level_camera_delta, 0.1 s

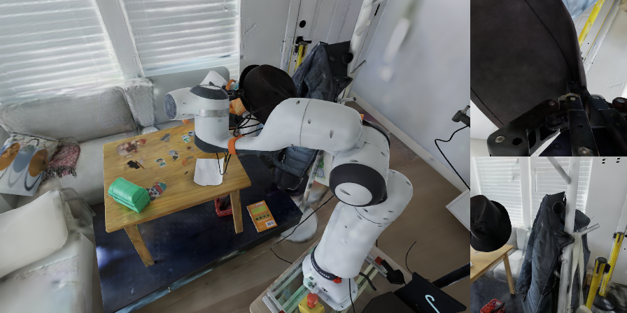R 21 512 784, 57 37 73, -80 46 39, 5. Camera 1400, 0 74 67, 100 0 0

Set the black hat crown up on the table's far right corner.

R467525499495487493495
